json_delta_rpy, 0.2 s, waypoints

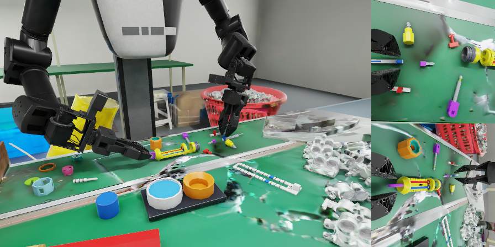R 203 -68 32, 1 87 -50, 100 -2 -1, 25. L 170 251 30, 2 -29 -96, -99 -10 1, 21. Camera 835 -222 366, -85 39 -34, 42 91 -2

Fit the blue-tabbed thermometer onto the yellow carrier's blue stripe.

{"right": {"position": {"x": 0.0, "y": 2.9, "z": -3.0}, "rotation": {"roll": -0.1, "pitch": -0.2, "yaw": 0.0}, "grip": 0.26}, "left": {"position": {"x": 1.8, "y": -1.1, "z": -5.1}, "rotation": {"roll": -0.1, "pitch": -0.3, "yaw": 0.1}, "grip": 0.22}}
